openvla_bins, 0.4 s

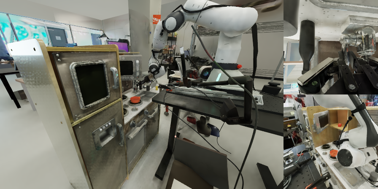R -43 -108 1164, -79 39 48, -35 35 -87, 19. Camera 428, 0 -92 -38

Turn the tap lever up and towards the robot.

140 133 123 127 130 124 1
